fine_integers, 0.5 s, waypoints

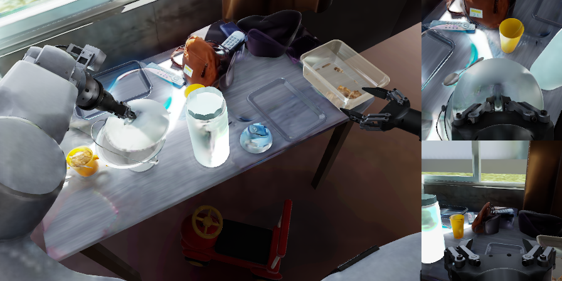R 419 -331 249, 93 25 -26, 26 -96 2, 90. L 684 175 208, 23 -35 -91, -84 -55 0, 12. Camera 95 171 857, 53 -19 -83, -44 -89 -8
41887,-33110,24936,-23651,-3364,-18142,8980,68358,17467,20829,25345,-13731,5520,1215

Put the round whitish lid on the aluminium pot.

41887,-33110,24936,-23651,-3364,-18142,8980,68740,17845,19682,25338,-13734,5581,0
